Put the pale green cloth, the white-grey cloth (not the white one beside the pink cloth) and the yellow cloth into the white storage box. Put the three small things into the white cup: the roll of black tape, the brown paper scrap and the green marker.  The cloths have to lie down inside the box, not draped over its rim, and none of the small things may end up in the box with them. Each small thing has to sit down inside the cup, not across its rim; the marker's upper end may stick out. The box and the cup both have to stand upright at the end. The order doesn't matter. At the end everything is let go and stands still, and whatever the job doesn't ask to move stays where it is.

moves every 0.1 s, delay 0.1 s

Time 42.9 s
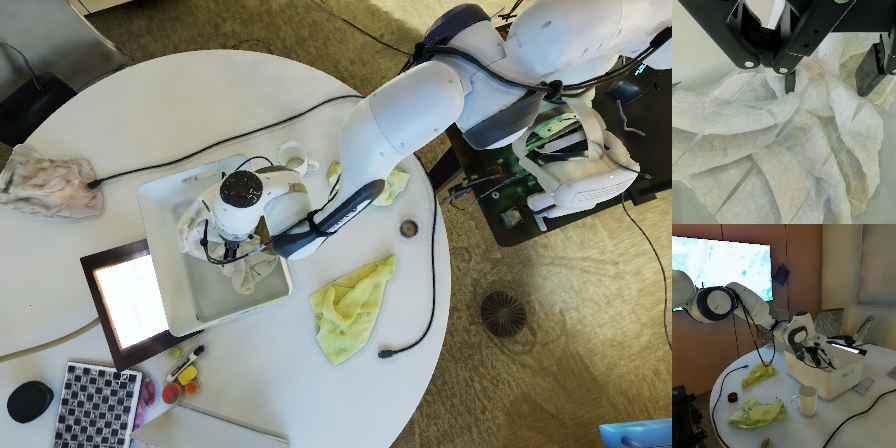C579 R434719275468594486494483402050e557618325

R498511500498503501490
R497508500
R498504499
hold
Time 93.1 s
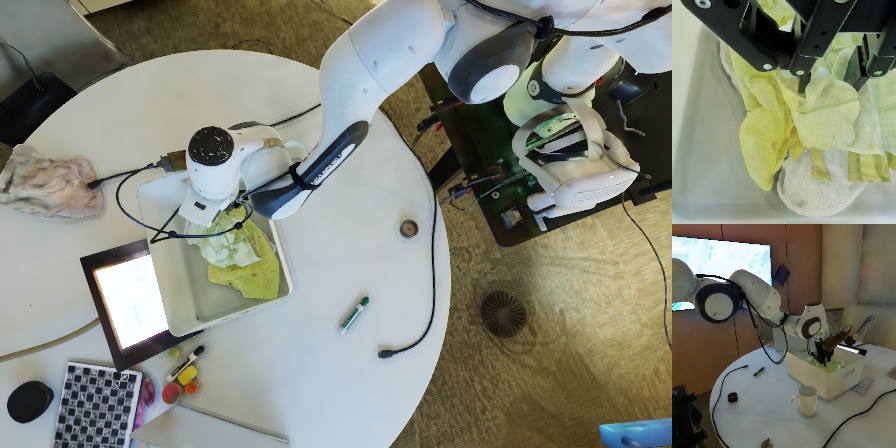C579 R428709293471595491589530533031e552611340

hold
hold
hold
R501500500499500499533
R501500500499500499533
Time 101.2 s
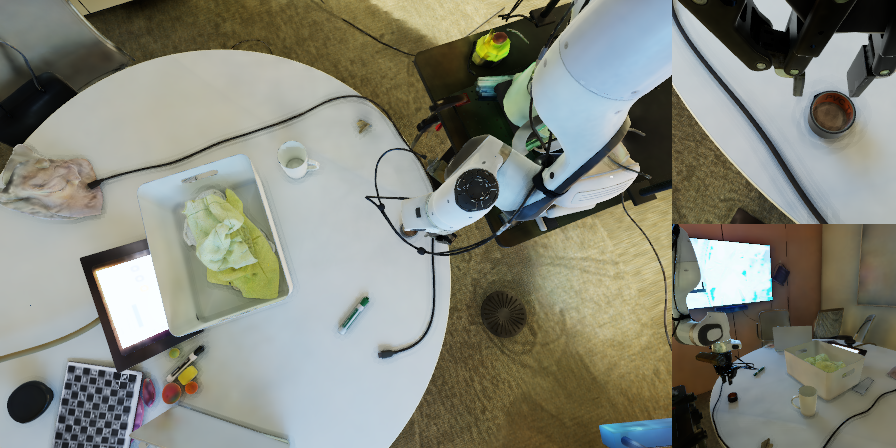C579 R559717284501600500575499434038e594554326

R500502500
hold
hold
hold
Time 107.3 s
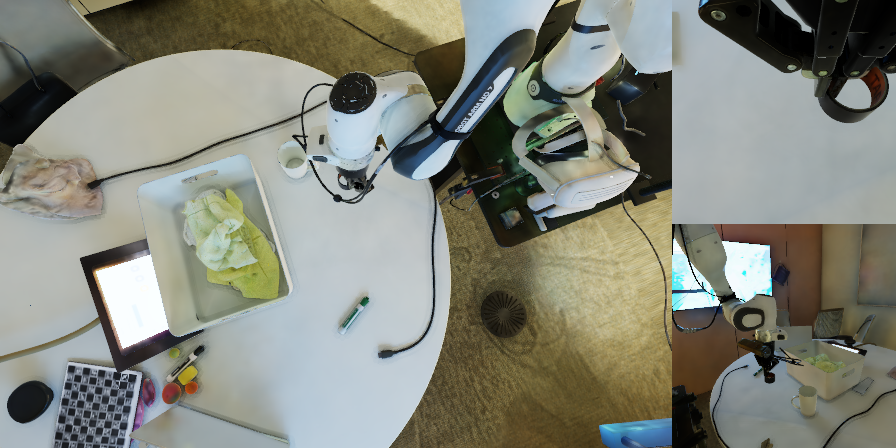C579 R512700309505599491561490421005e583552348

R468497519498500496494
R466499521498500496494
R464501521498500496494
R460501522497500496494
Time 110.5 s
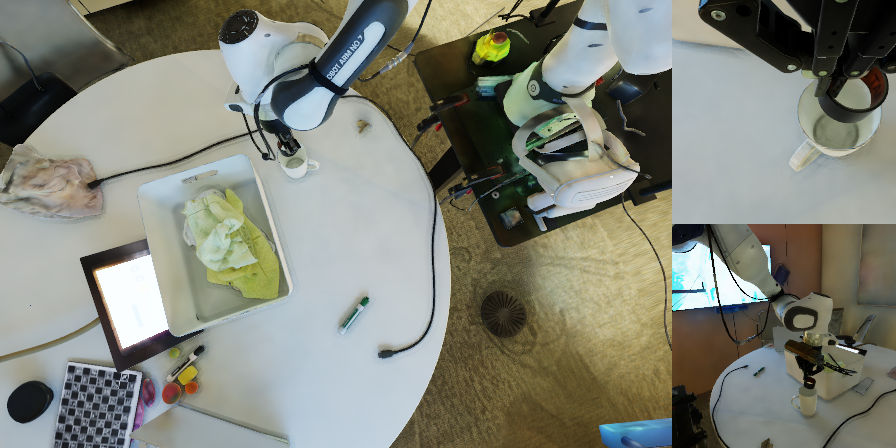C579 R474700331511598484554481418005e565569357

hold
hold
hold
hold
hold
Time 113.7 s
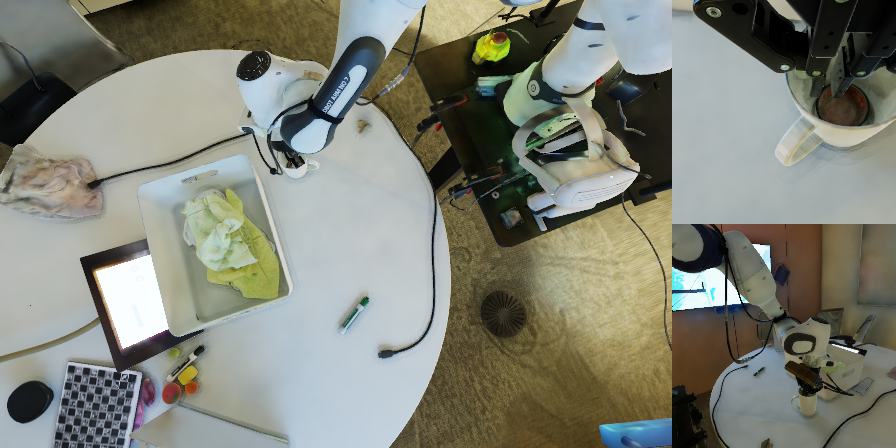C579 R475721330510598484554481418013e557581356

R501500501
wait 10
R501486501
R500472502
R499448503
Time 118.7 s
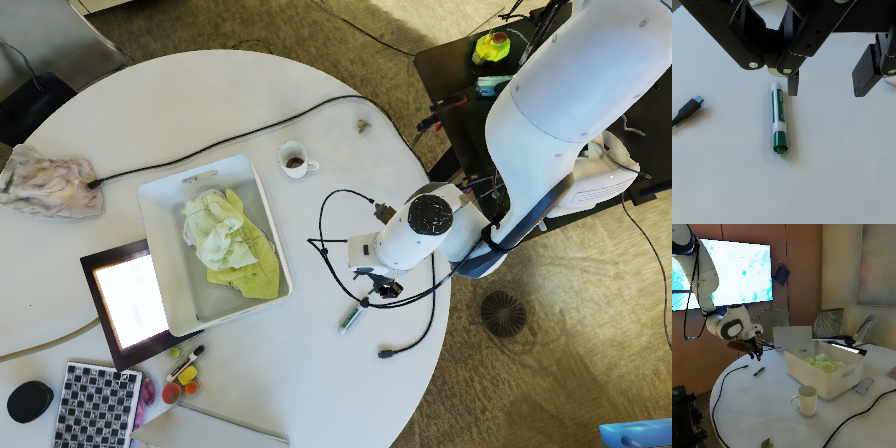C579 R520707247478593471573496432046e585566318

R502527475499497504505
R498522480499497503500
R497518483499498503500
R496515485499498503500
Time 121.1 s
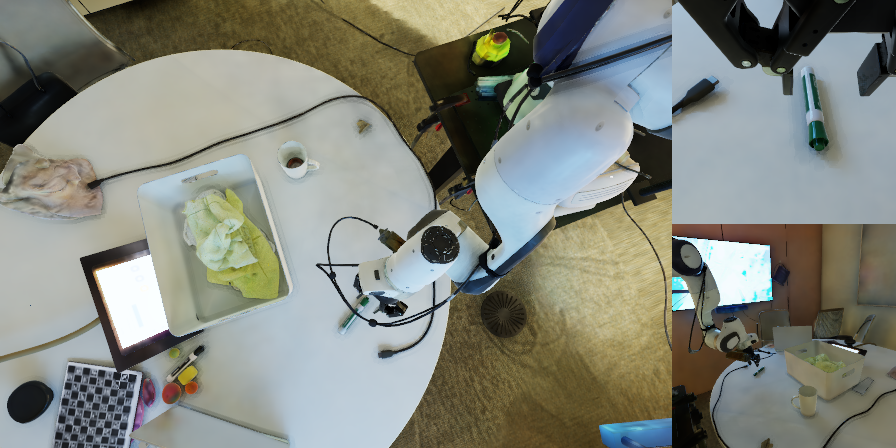C579 R523721236473591468576500435053e584580307

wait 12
R497510497
R494521494500499500500
R491528490
R488533487
R487534487
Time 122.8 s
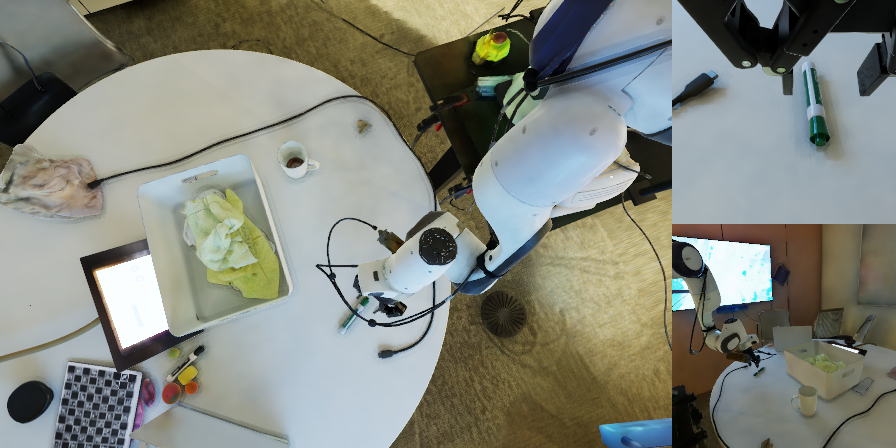C579 R522724235473591469576500435053e584582306

R488529488
R488524488
R489520489
R490518490
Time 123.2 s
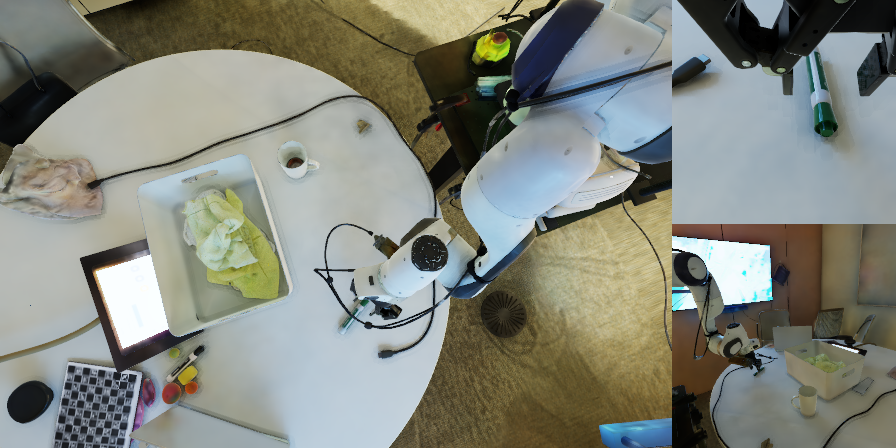C579 R521730233474591469576500435053e582588304

R491517491
R491516493499498501500
R492516493
R492516493
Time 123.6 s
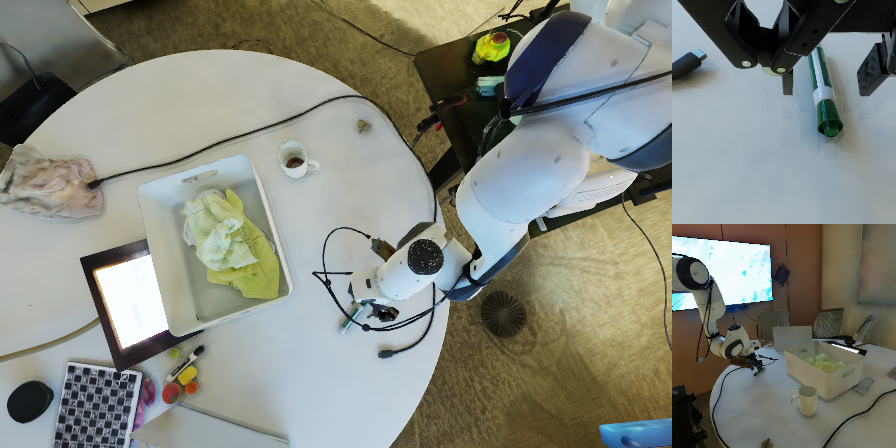C579 R520733232473591469576500436053e581591303

R492514494
R493511495
R494509496
R494508497
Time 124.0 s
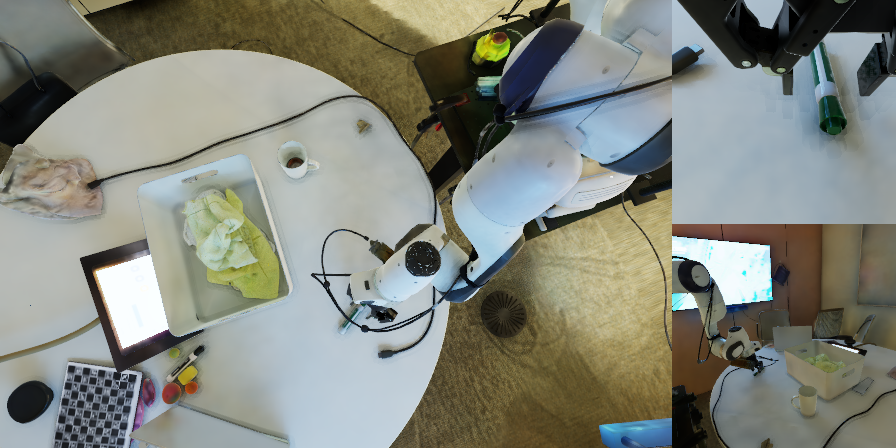C579 R519735231473591468577500436053e581593302

R495507497499499500460
R495507498499499500460
R496507498500499500460
R498506498500499500460
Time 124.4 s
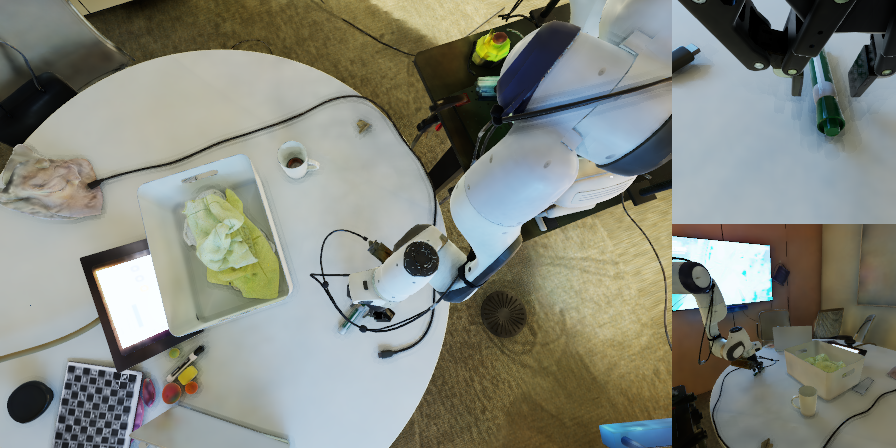C579 R518736231473591468577500436035e580594302

R500503497500499500469
R501501497499499500478
R502500499500500500483
R501500501500500500483
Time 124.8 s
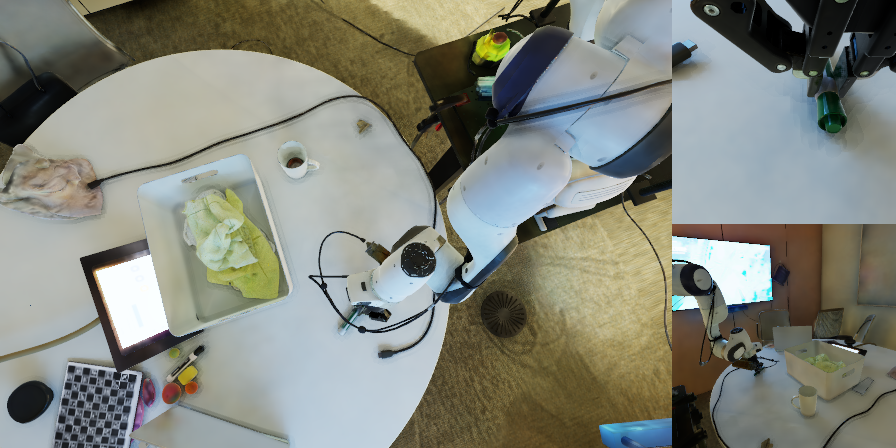C579 R517737230473591468577500437016e579596302

R501500501500500500483
hold
hold
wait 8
R500491503500504497490
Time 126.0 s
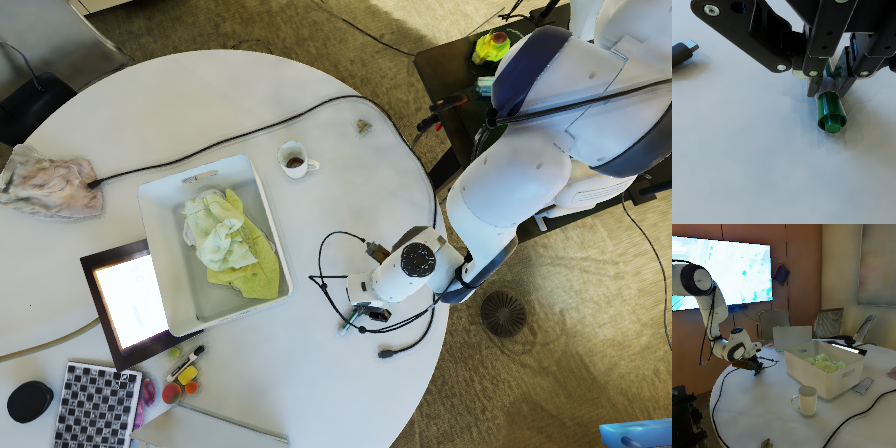C579 R517737230473591467577500437016e579596303

R499482504499507495490
R498467507498512490490
R497453509498517486490
R496442514498520482490
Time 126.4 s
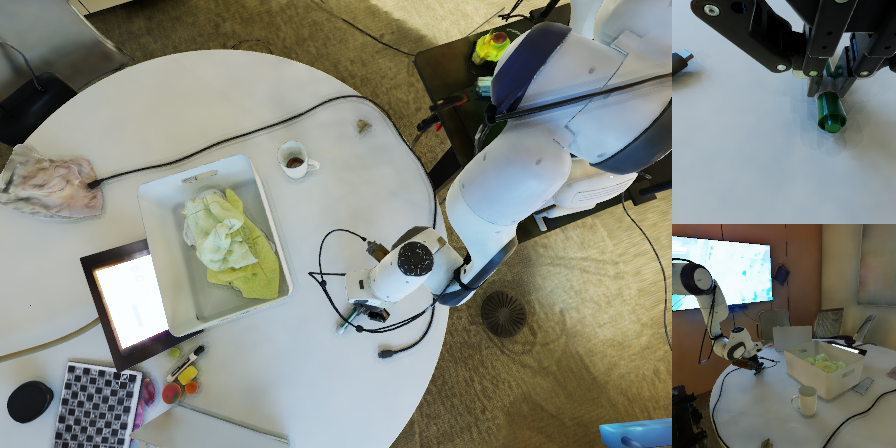C579 R516735231475591468573496432016e579594304

R497437519498522481490
R497439525497522481490
R498444531497522481490
R497452538498522481490
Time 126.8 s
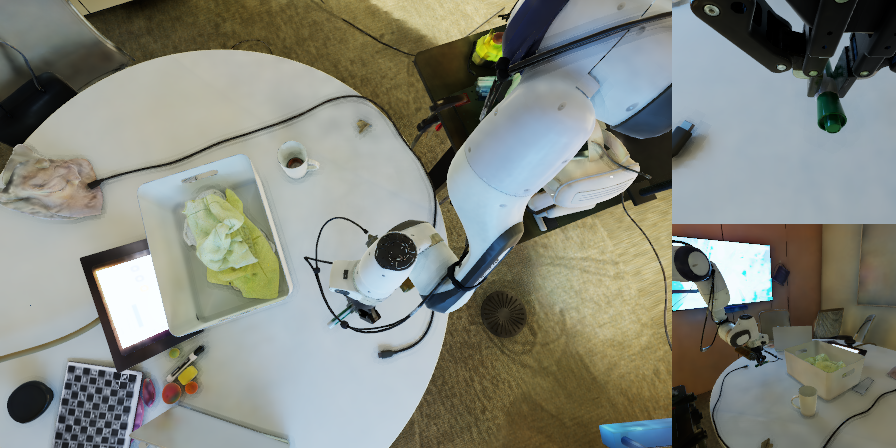C579 R512721234485594468556482419016e577582311

R495457542498523480490
R493460545498523481490
R492460545498523481490
R491461546498523481490
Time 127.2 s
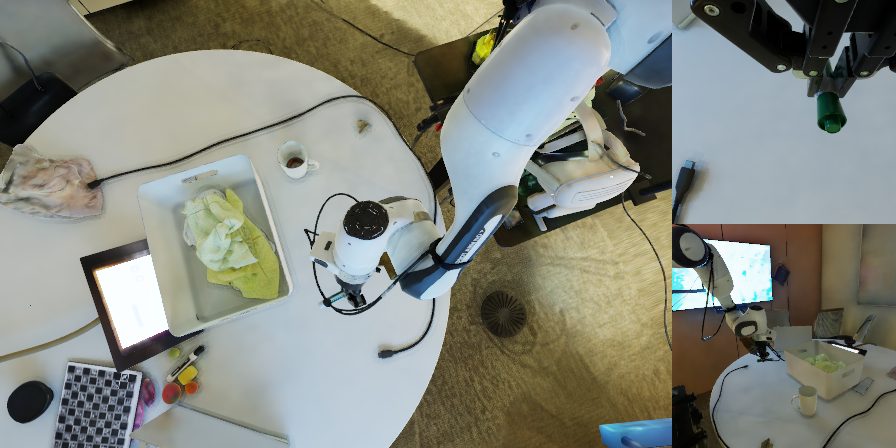C579 R508710245495594467534471411016e575573321

R491461545498523481490
R491461545498523481490
R491461544498523481490
R491464544498523481490
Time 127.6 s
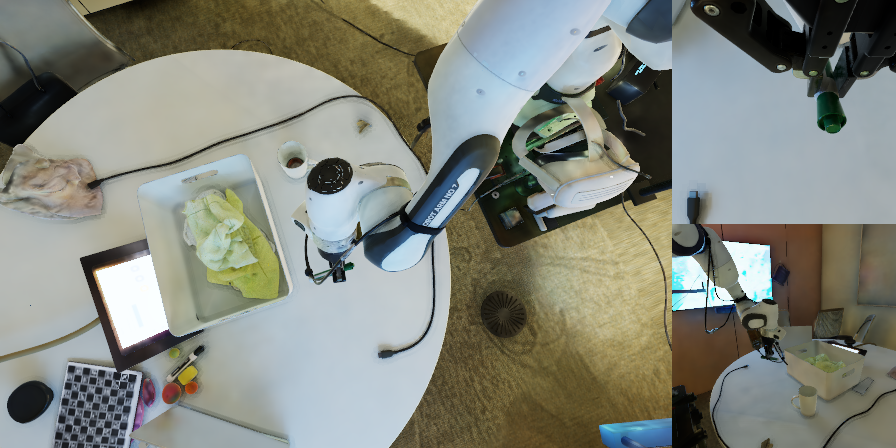C579 R503702258505593464509463407016e574567330

R490466544499523481490
R494474533500518486490
R492476533500518486490
R490477533500519485490
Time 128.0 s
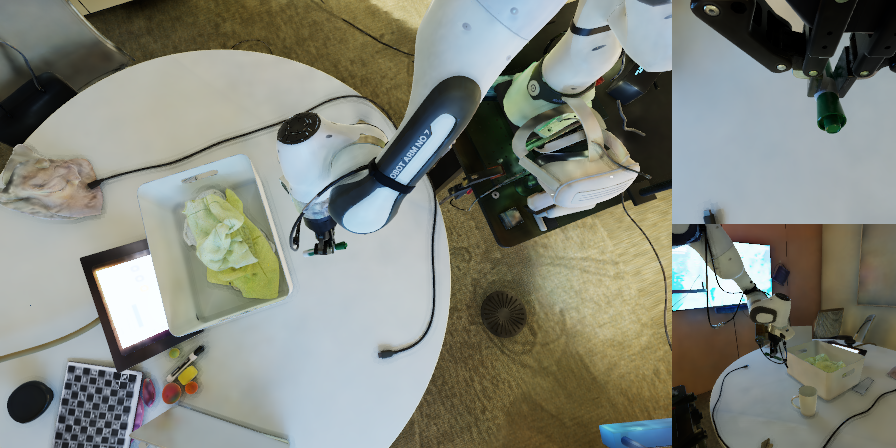C579 R499694269513590459486461409016e574563338

R492481527500516488490
R488480532500517487490
R486480535500519485490
R489482528500516487490
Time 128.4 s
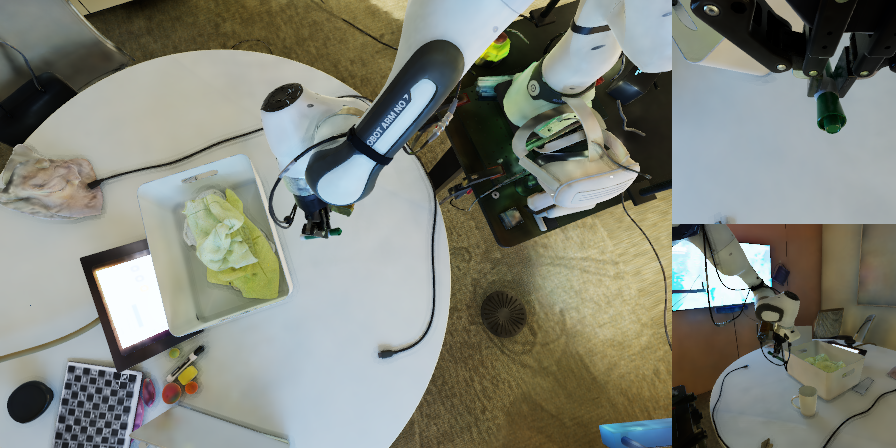C579 R497691278517588455469462413016e574562342

R486483533500517486490
R485484536500518485490
R488487528500515487490
R485489532500517486490
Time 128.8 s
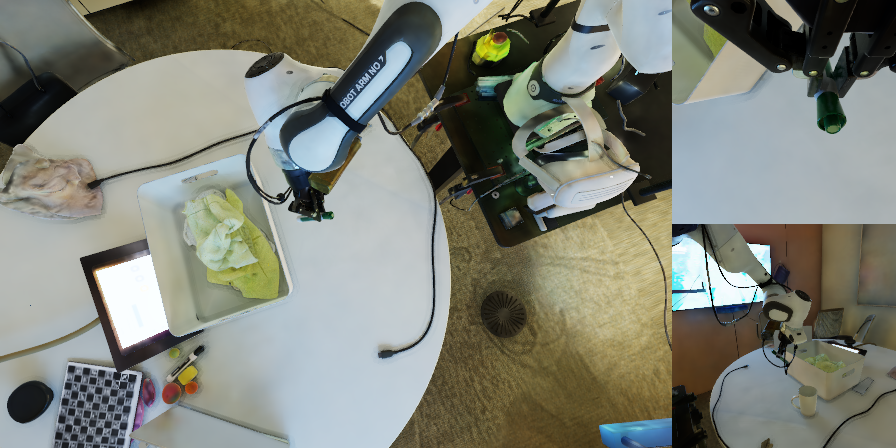C579 R493688287520585451452465420016e572562346

R483491535500518484490
R485494528500516486490
R482497532500517485490
R480499536500518484490
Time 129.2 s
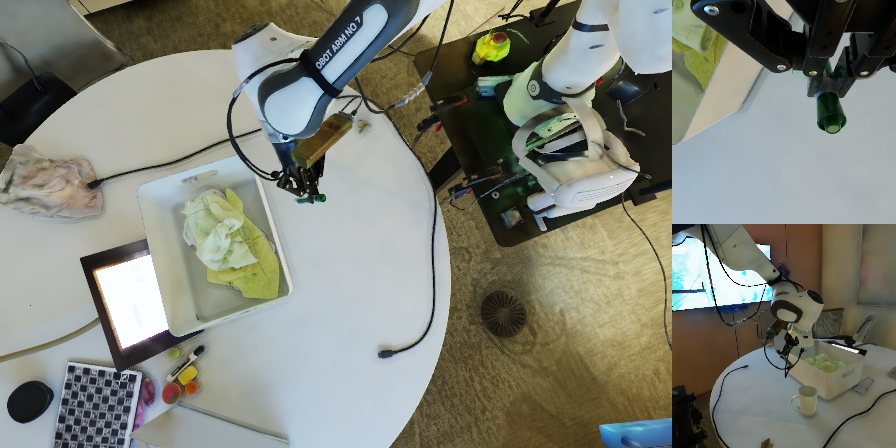C579 R489686297523581446438469428016e570563351

R483500529500515486490
R481500533500516485490
R479500536500518484490
R482500529501515486490
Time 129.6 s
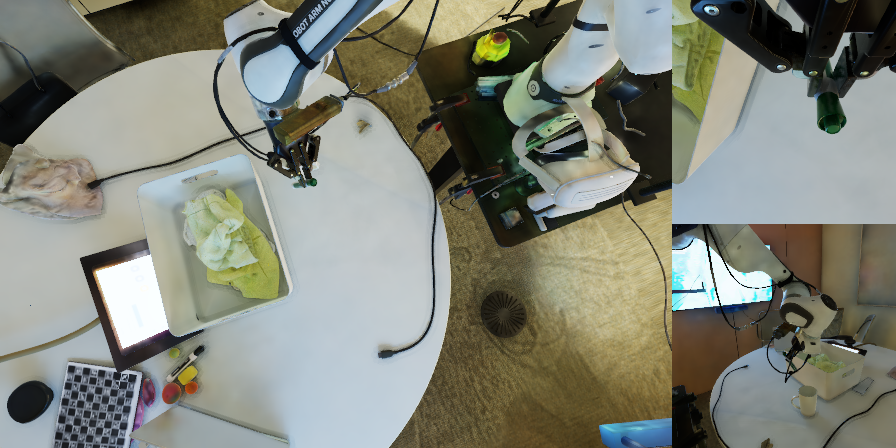C579 R485686306524577440425475438016e567566355

R481500532500516485490
R482500532500516484490
R484500527501514486490
R485500526501513487490
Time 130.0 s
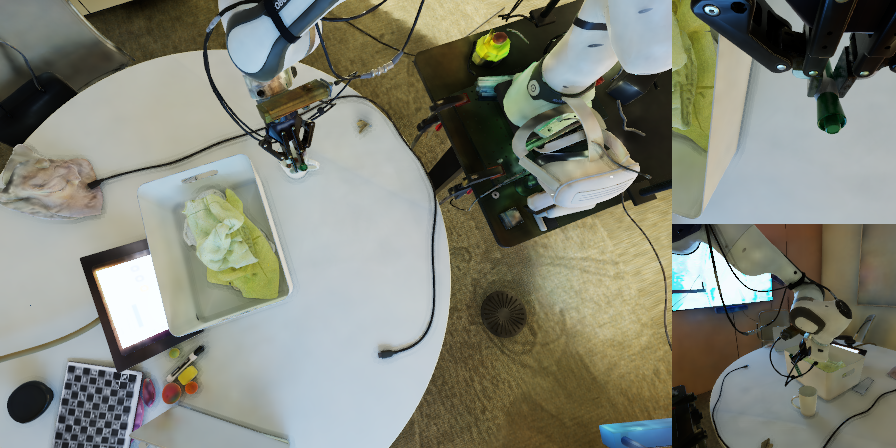C579 R481686315524572435415483450016e564570359

R486499523501512488490
R488499520501511488490
R491499515502508490490
R492499514502507491490
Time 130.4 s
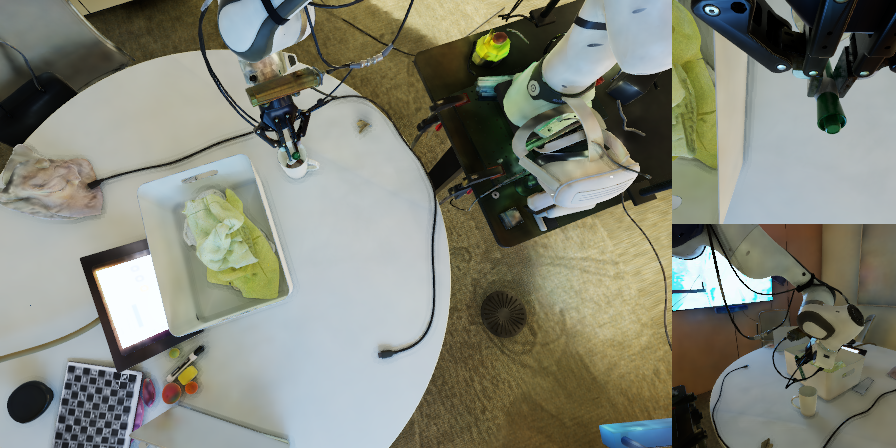C579 R477687322523569431409489459016e562573363

R492499512502506491490
R493498512502506491490
R493498513502506492490
R493499513502507492490
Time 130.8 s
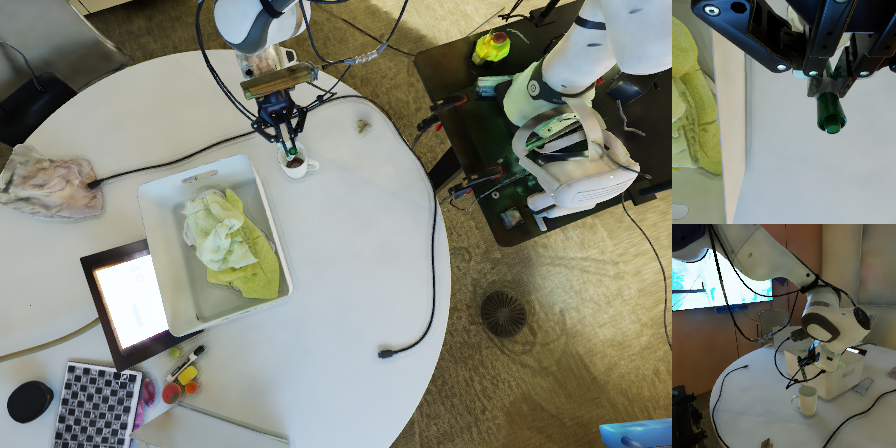C579 R476687324523568430408492462016e561574364

R494499513502506492490
R495499511502506492490
R495499509502505493490
R496498507502504494490
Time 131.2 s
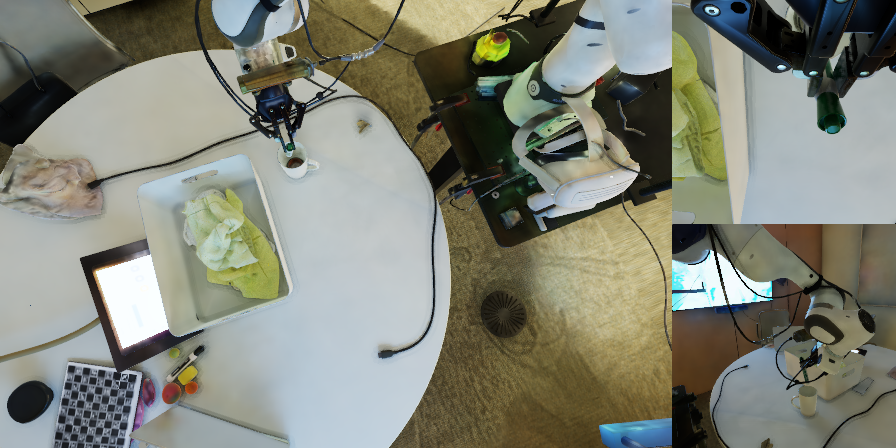C579 R475687327522567429406495466016e560576365

R497498506502503494490
R498498505503502495490
R498498505503502495490
R499498505503502495490
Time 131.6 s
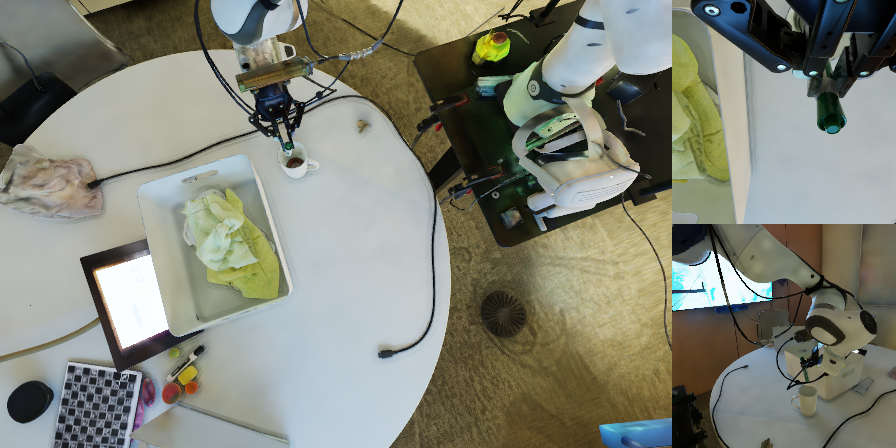C579 R474687327522567429406495467016e560576366

R499498505503502495490
R499499505503502495490
R500501503503501497490
R501502501502500498490
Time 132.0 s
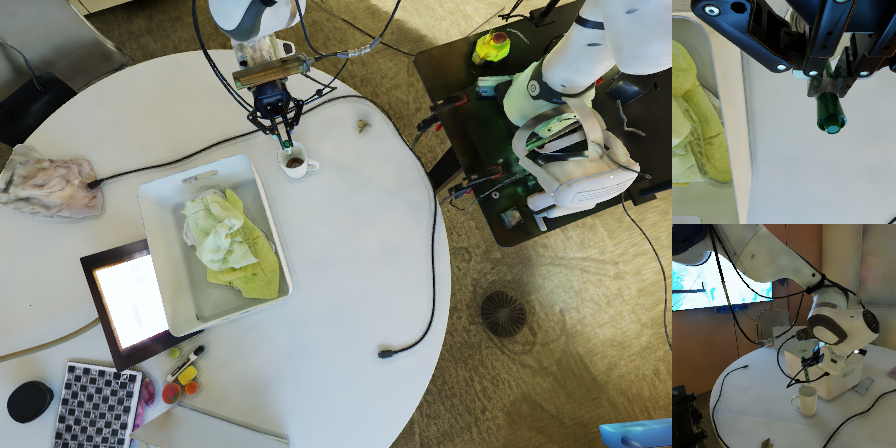C579 R474686328522566428405498469016e559577366

R502503500
R502502500
hold
hold
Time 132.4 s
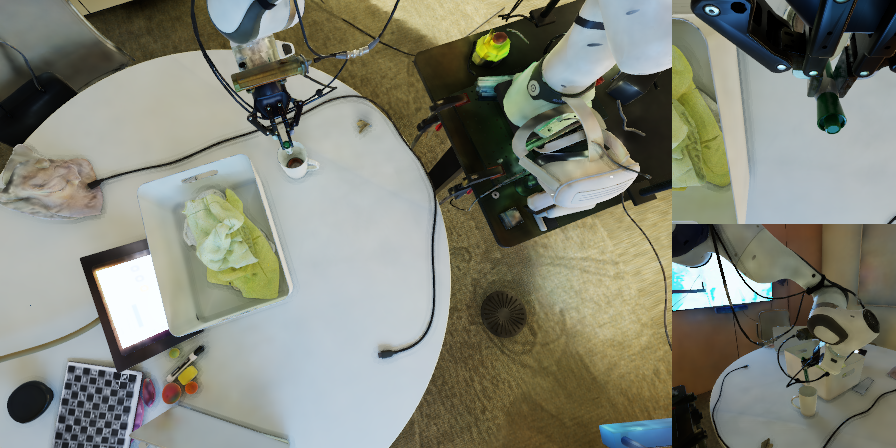C579 R474686328523567429405500469016e559577365

hold
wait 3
R501511501
R501523501
R501538501
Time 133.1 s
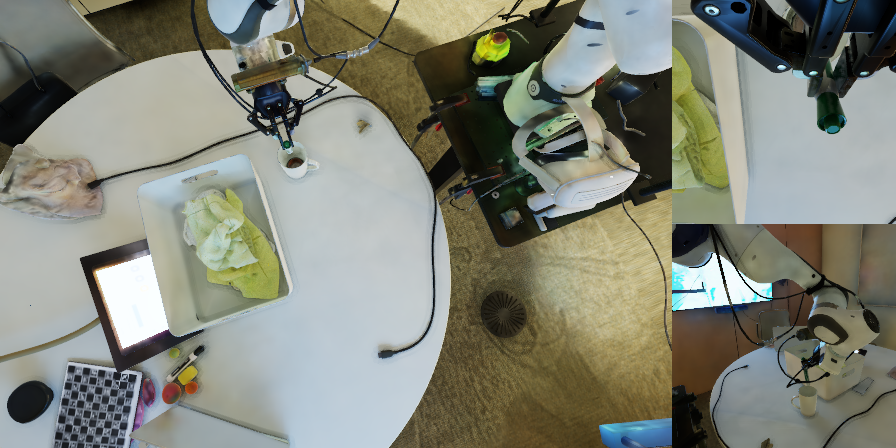C579 R474687328524567430405501468016e559578365

R500547502
R496546502
R494542501500500503490
R492534500499500504490
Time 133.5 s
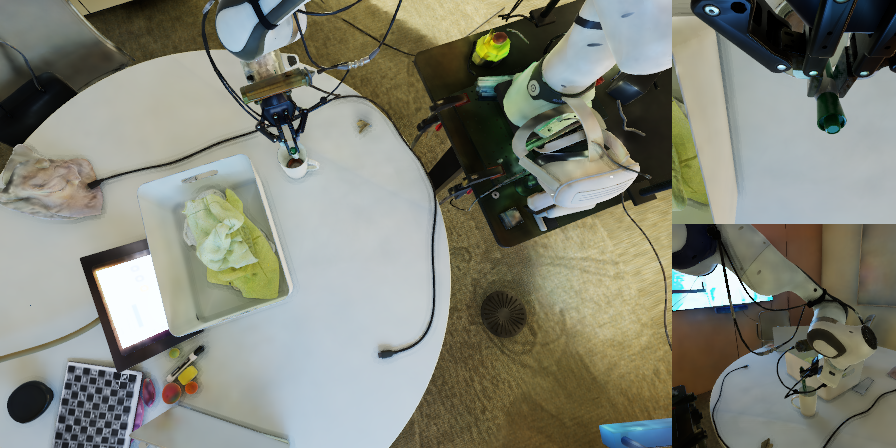C579 R477698329526567430405504468016e556583365

R491527499499501504490
R491521499499501504490
R491517498499501504490
R492515498498501504490
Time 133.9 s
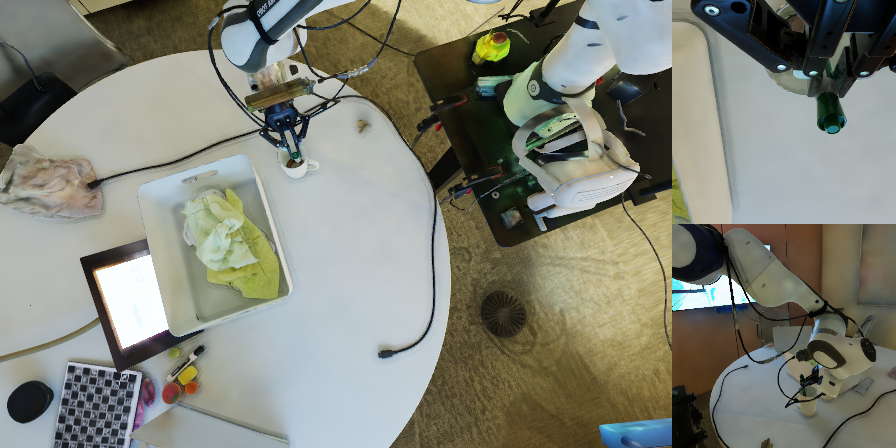C579 R477706330527567431405504468016e554588365

R492514498498501504490
R492514498498501504490
R492512498498501505490
R492512498498501505490
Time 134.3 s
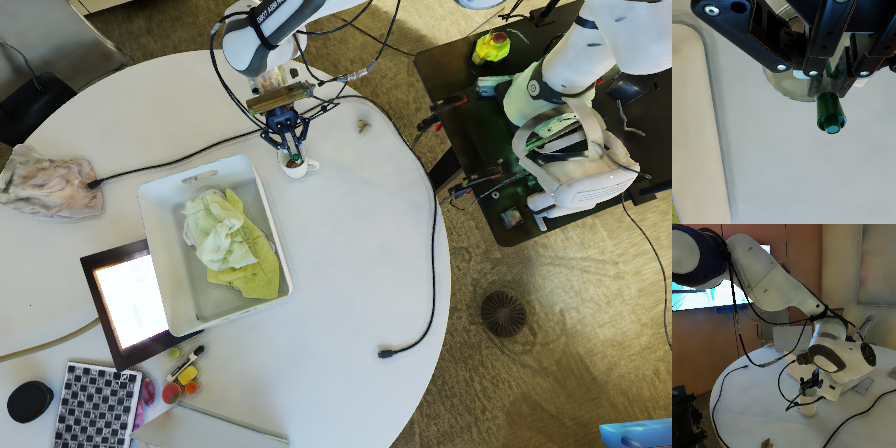C579 R477709330527567431406504467016e553591365

R492511497498501504490
R492508497498502504490
R492506497498502504490
R492504497498502504490
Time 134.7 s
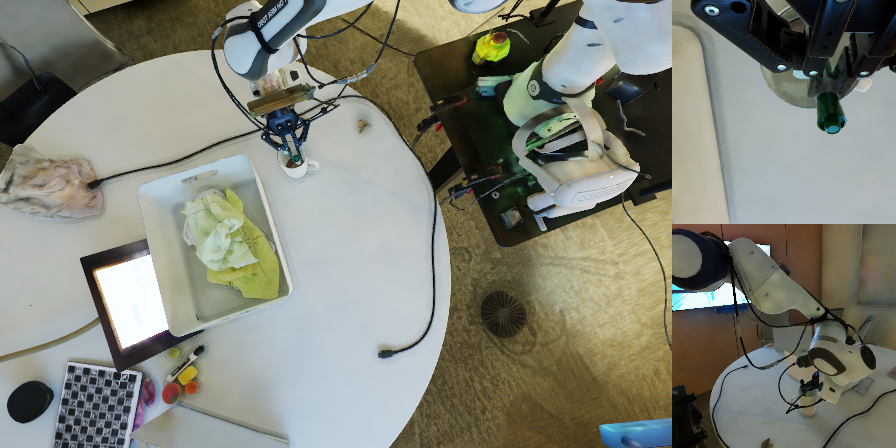C579 R477712330527568431406504467016e552592365

R493503497498502504490
R493503497498502504517
R494502497498501503517
R497502498498501502517
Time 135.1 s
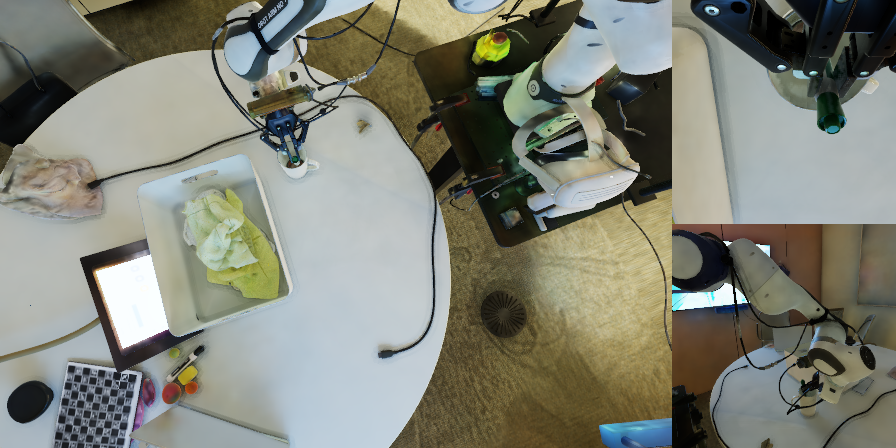C579 R475712329525568431405502468020e552592366

R498501499499501501509
hold
hold
hold
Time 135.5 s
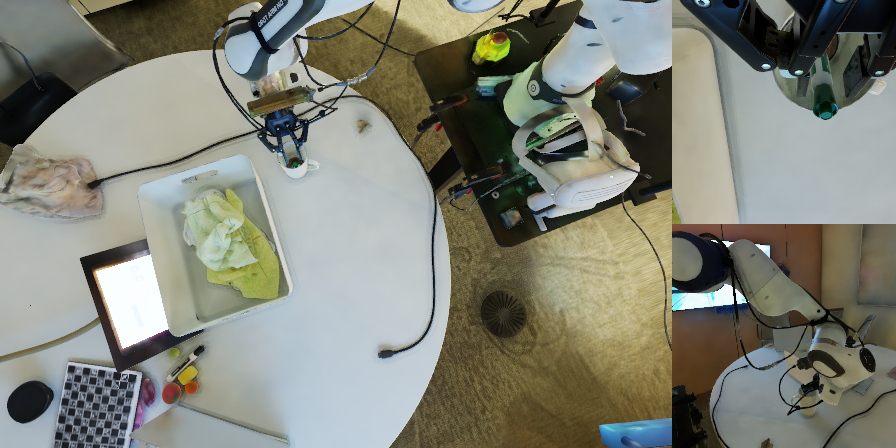C579 R475713329523567430405500469032e552593366

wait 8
R500486504
R499473507
R502452516
R507435524500499500500
R518442527502492502500
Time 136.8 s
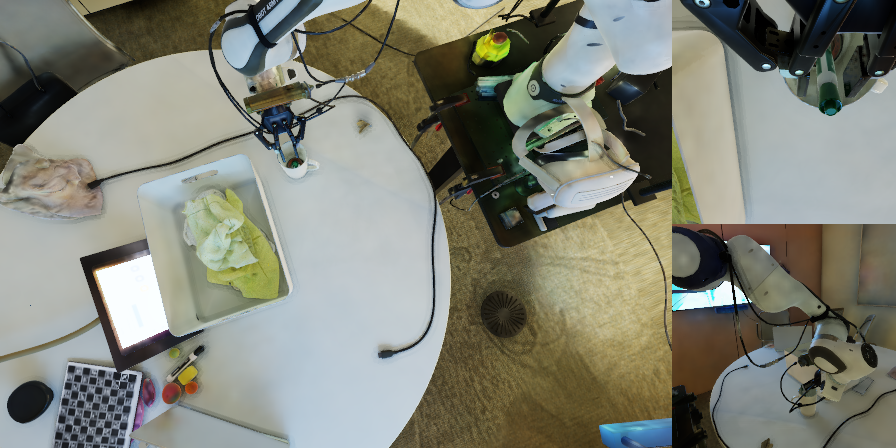C579 R472708330522568430405498469032e553590367

R528455527504484505500
R537475524506478508505
R543489521506475510505
R546498521506474510506
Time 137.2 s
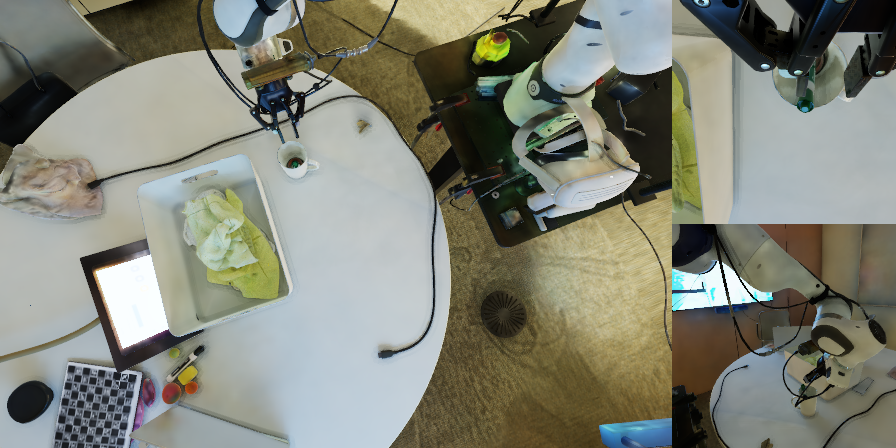C579 R475695337525571435410492457035e557581368

R546501523507474511500
R545502525508474512505
R544501525508474513500
R545499525508474514505
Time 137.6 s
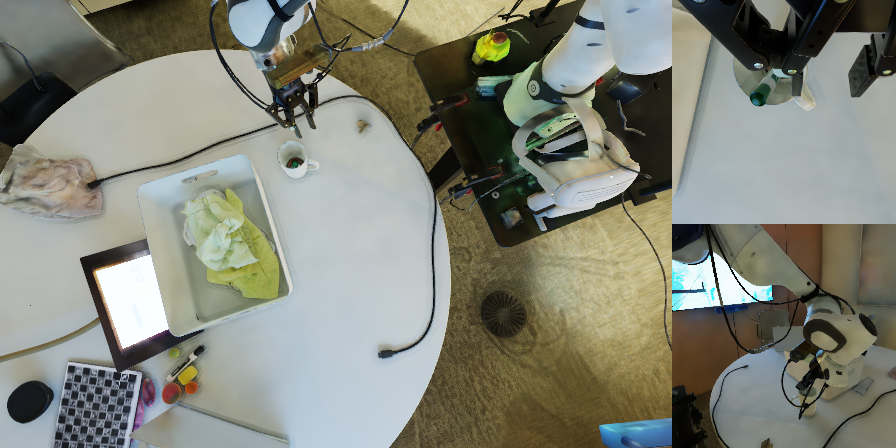C579 R485697343531578445425485436041e561574366

R545498526507474514500
R545498526507473514505
R545498526507473513500
R544500525508474513500
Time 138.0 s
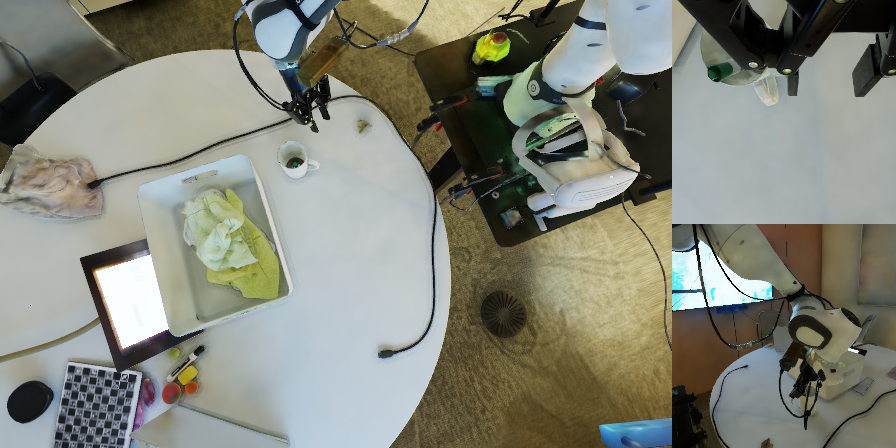C579 R496700350532586460448480417048e567566364

R543501524508474514500
R541503523507474514505
R540504522507473514505
R538505522507473513506
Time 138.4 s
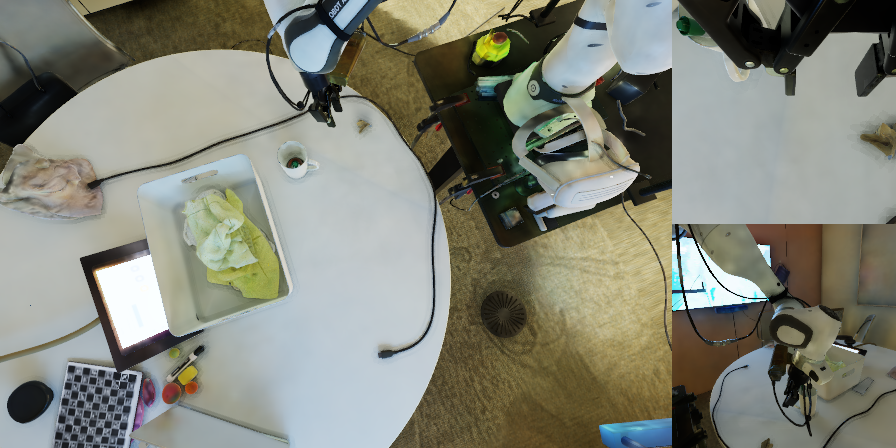C579 R504702355528591471470480407051e572560363

R537506521507473513500
R535509520507473513500
R533511520507473514500
R532513518507473514505
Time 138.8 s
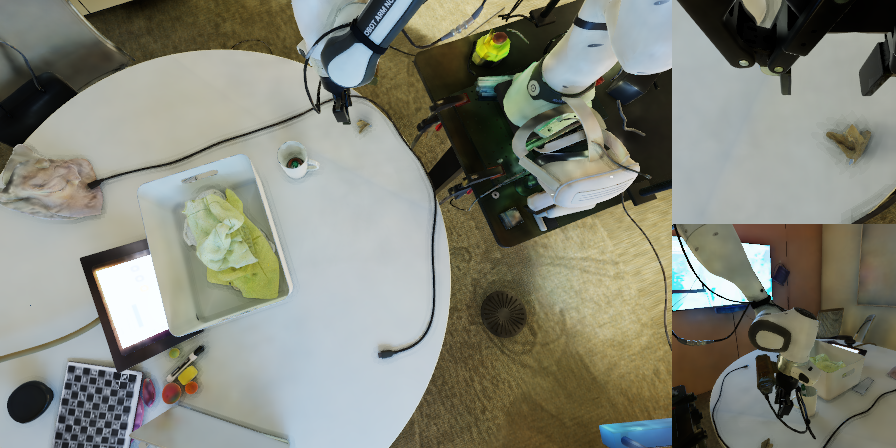C579 R512707360521596483497484401055e576556362

R530514517506474513505
R523508511504481509500
R519507509504483508500
R514506507504484508500
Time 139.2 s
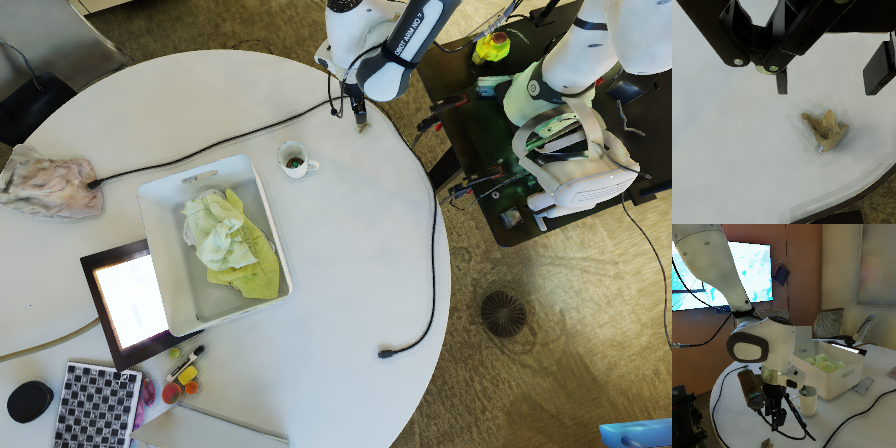C579 R519713364512599493519490402060e578555361

R512505506503485507500
R511505505503486506500
R509505504502488505500
R507506504502489504500
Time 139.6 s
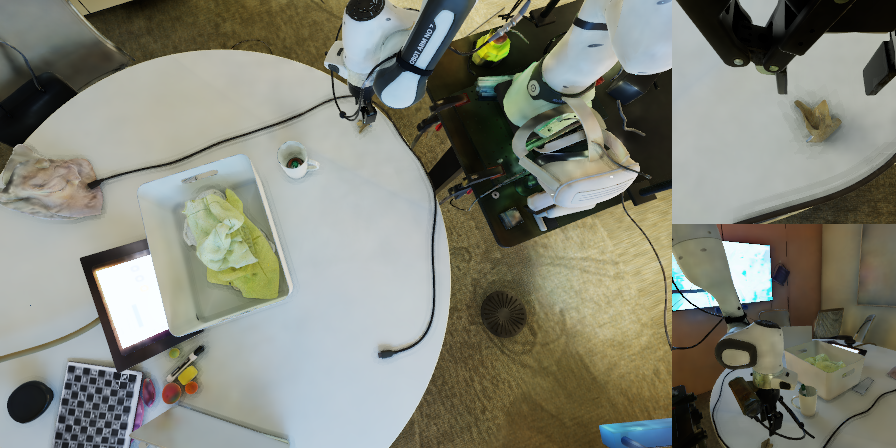C579 R522716366506600497532495405060e578555361

R506506504502491503500
R505507504502491503500
R505508505502491503500
R504507504501492503500
